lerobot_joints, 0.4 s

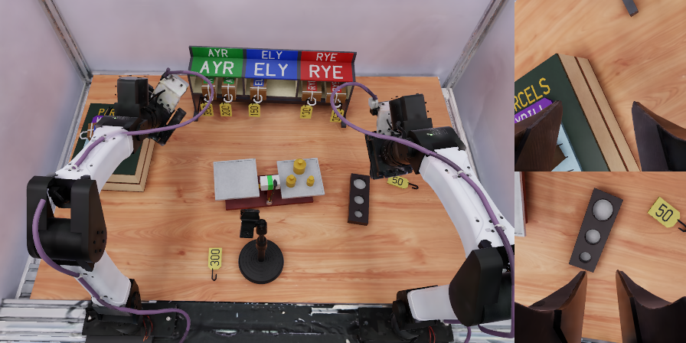R joints 9 80 68 -50 -2 -2, 309 -253 168, 47 10 -88, 22 -98 1, 30. L joints -4 96 68 -14 4 33, 458 284 146, 74 -12 -66, -46 -81 -37, 65. Camera -164 16 965, 50 1 -86, 2 -100 0
{"right_j1.pos": 9.3, "right_j2.pos": 80.1, "right_j3.pos": 68.3, "right_j4.pos": -49.8, "right_j5.pos": -2.3, "right_j6.pos": -2.5, "right_grip.pos": 32, "left_j1.pos": -4.2, "left_j2.pos": 96.0, "left_j3.pos": 68.1, "left_j4.pos": -13.7, "left_j5.pos": 3.9, "left_j6.pos": 33.4, "left_grip.pos": 72}

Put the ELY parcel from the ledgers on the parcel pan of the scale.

{"right_j1.pos": 9.3, "right_j2.pos": 80.1, "right_j3.pos": 68.3, "right_j4.pos": -49.8, "right_j5.pos": -2.3, "right_j6.pos": -2.5, "right_grip.pos": 33, "left_j1.pos": 4.9, "left_j2.pos": 110.1, "left_j3.pos": 106.0, "left_j4.pos": -69.3, "left_j5.pos": 5.9, "left_j6.pos": 72.6, "left_grip.pos": 72}
